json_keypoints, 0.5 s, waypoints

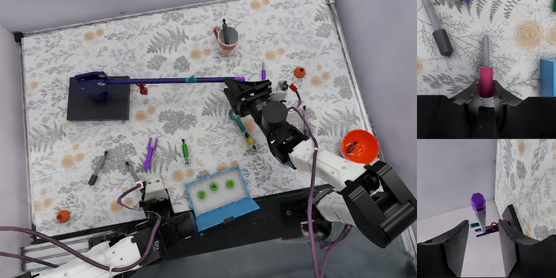R 391 -100 154, 93 28 -25, -27 3 -96, 40. L 110 158 36, 64 5 -76, 6 -100 -1, 17. Camera 116 9 883, 18 -3 -98, -18 -98 0
{"right": {"points": [279.6, -133.2, 184.1, 399.0, -101.0, 182.4, 382.6, -99.0, 124.6]}, "left": {"points": [33.1, 152.7, 127.6, 111.2, 140.2, 35.5, 109.1, 176.7, 36.1]}}

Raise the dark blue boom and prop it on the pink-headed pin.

{"right": {"points": [306.7, -123.4, 194.6, 423.8, -92.3, 179.2, 410.1, -95.5, 135.8]}, "left": {"points": [104.2, 185.3, 186.5, 180.4, 163.2, 95.9, 184.3, 182.8, 96.6]}}
